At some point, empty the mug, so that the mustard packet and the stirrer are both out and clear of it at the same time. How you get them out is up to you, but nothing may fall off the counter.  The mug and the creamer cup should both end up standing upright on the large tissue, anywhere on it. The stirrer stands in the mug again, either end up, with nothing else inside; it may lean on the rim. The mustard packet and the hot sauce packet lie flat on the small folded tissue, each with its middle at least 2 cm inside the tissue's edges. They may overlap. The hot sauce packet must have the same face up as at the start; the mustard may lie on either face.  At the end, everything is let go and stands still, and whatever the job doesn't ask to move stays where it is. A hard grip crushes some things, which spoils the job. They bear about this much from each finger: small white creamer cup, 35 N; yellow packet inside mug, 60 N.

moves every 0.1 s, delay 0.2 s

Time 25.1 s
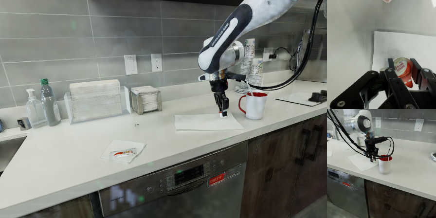C518 R571572446521598500502500400029e585458341

R500500497
R500500497
R500500497
R500500497
R500500497500499500519
R500500498500499500519
R499500498500500500516
R499499498500500500507
hold
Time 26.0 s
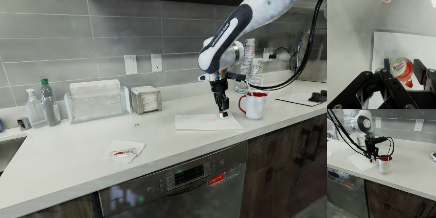C518 R571572446521598500502500400044e585457341

hold
hold
hold
hold
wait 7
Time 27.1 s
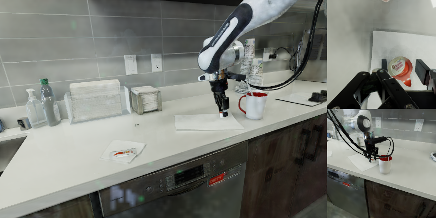C518 R571572446521598500502500400047e585457340

hold
R499490501
R498479501
R501459499501503503500
R505443498501507505500
R518436495503516512500
R530435491504524519500
